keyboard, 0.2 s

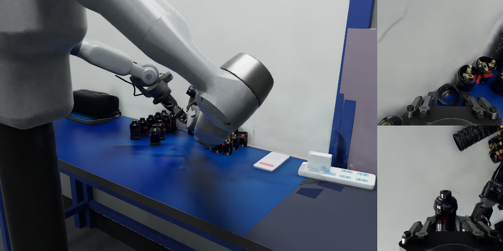R 19 272 1203, -11 -9 99, -46 89 3, 34. L 15 451 1372, 62 76 18, 29 0 -96, 39. Camera 475, 0 31 95, 100 0 0

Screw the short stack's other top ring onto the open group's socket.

R> x14 L> r1 x7
